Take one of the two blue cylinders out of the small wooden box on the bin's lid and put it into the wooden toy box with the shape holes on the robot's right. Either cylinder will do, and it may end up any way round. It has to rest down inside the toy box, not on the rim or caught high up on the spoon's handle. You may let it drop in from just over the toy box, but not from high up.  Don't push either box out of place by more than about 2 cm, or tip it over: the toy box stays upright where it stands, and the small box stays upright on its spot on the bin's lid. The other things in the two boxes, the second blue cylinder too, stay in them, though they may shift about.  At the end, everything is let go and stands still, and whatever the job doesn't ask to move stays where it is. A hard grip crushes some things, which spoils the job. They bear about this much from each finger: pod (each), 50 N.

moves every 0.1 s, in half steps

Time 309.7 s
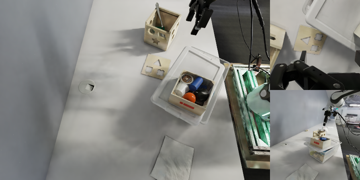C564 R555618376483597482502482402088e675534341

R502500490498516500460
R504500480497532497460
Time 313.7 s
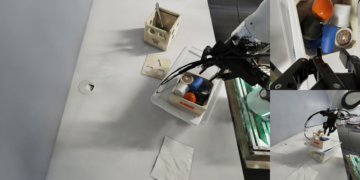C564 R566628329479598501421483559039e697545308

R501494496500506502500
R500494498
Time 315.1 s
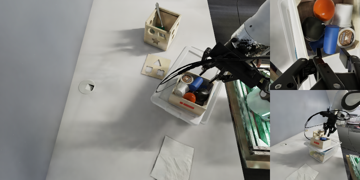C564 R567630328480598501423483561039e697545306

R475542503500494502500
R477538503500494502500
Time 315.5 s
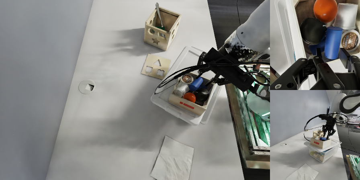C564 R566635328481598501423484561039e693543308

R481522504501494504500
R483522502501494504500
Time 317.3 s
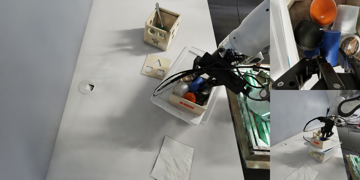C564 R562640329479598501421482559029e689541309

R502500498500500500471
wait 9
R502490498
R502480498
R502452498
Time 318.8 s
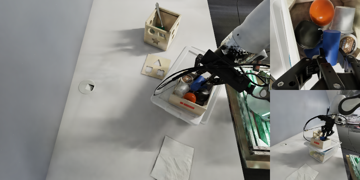C564 R563635328478598500421482559029e692542308

R481386557503478495490
R473408584504474493490
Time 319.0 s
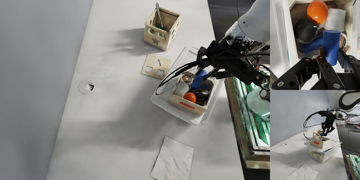C564 R562627331478597499418481554029e693542309

R467436601504474491490
R463460609505476489490
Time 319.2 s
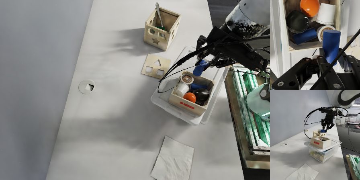C564 R560622338478597499414481548029e691541310

R469480581505482489490
R467486583503482488490
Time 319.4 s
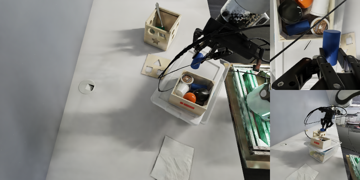C564 R558621343479598498412482544029e687539312

R466488587505480489490
R464486598505478489490
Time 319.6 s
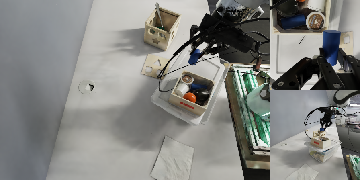C564 R556621348480598498410482539029e684538315

R471488582504484491490
R471490586505482489490
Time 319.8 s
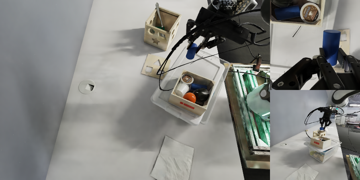C564 R555620354481598497408483535029e680536317

R469492591505480489490
R465492603507478489490
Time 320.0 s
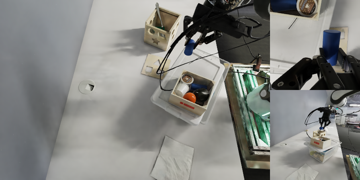C564 R553620358482598497406483530029e676535320

R471494586504484491490
R470498590505482489490
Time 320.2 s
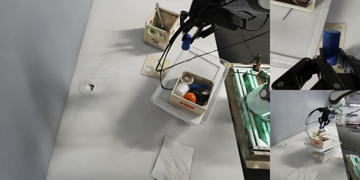C564 R551620364482598497405484526029e673534322

R468500595505480489490
R466500605505478489490
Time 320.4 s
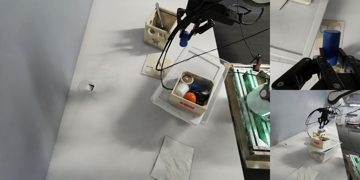C564 R549620369484599496403485521029e669534325

R472500588505484489490
R471504592505482489490
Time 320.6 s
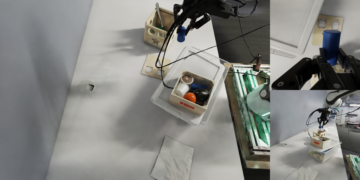C564 R547620375485599496402485516029e665533328

R470508596507480489490
R468510608507478489490
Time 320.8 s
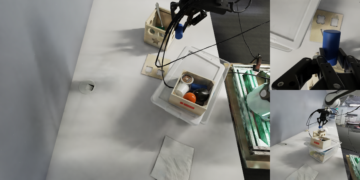C564 R545621380486599496402486511029e661533331

R476508589504484491490
R473512592505482489490
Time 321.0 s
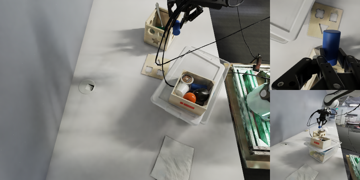C564 R543622385486599496401487507029e657534334

R472514596505480489490
R470516606507478489490
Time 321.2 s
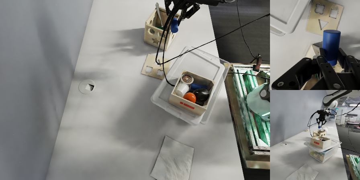C564 R541623390487599496401487502029e654534337

R476514589505484489490
R475520593505484489490
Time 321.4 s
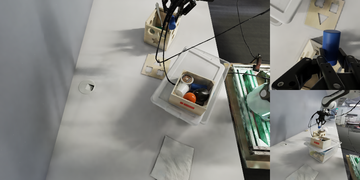C564 R540625396488599496401488497029e650535340

R474526597505480489490
R472530605507478489490
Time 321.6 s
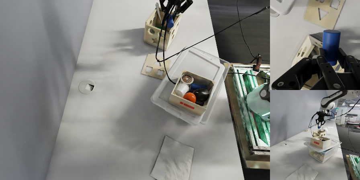C564 R538627400489599496401489492029e646536344

R478526587507482489490
R478534587507482489490
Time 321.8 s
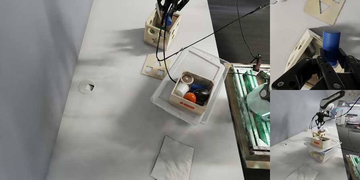C564 R536629406491599496401490487029e643537347

R478540589507480489490
R480540588507480489490
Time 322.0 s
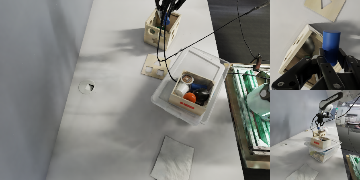C564 R535632410492600496402491482029e639539350

R480552588507478489490
R481558584507476489490
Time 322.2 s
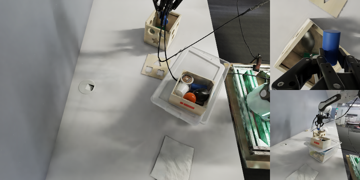C564 R533636414493600496403493477029e636541353

R484552572506480491490
R486550562506482491490
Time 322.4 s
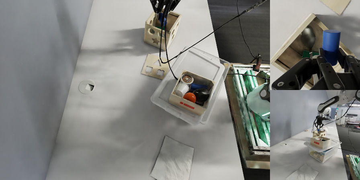C564 R533640417495600496404494472029e633543355

R488544555508482494490
R489540549508484494490
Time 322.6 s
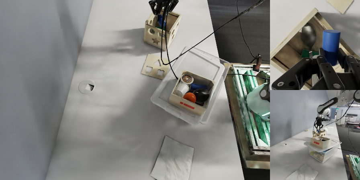C564 R532643418497600496405495468029e631544357

R492530545507488495490
R495526542509488496490
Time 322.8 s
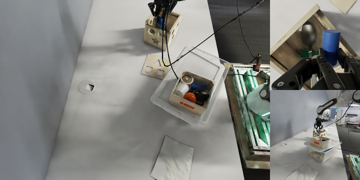C564 R532646419497600496406496465029e629545358

R495522540509490496490
R498522538509490496490
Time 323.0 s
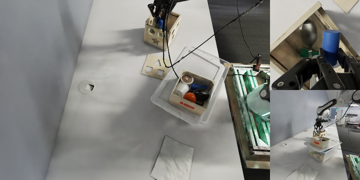C564 R531647420498600496407496463029e629546359

R496522536509490496490
R496516534507492497490
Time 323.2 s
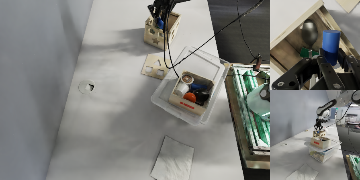C564 R531648420498600496408497461029e628546359

R497518532507490497490
R497520532507490495490
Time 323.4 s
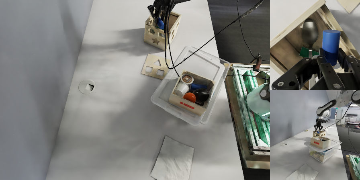C564 R531649420498600496409497458029e628546359

R497520530507492495490
R497516530507494497490
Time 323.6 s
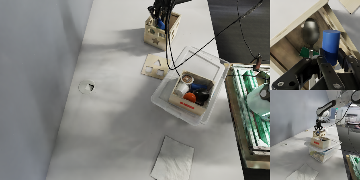C564 R532650420499600496410498457029e628547359

R495510530507496497490
R495506530507498497490
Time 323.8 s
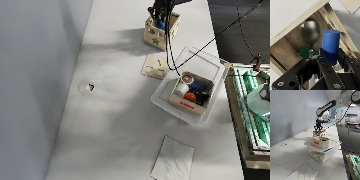C564 R532651420499600496410498456029e627547360

R495504530507498497490
R495504530509498498490
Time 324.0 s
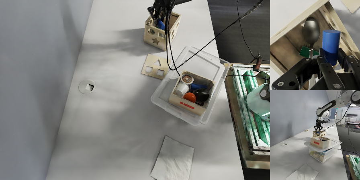C564 R531650421499600498410498456029e627547360

R496504526507500497490
R498504518
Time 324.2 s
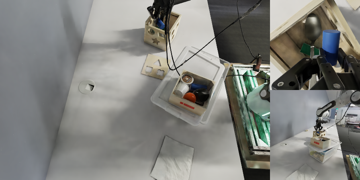C564 R531651423500600499411500455029e627548360

R500502510
R499500504
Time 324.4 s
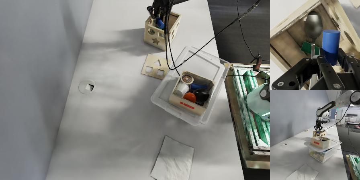C564 R531651424500600500411500455029e626548361

hold
hold
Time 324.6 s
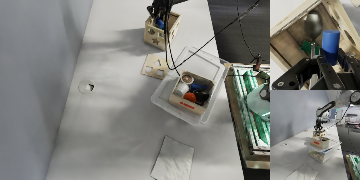C564 R531651425500600500411500455029e626548361

R501498496
R501498496
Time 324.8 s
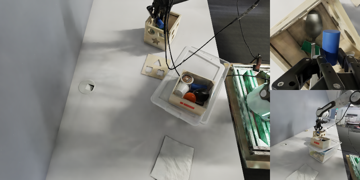C564 R531651425500600500410500456029e626548361

R501498496
R501498496
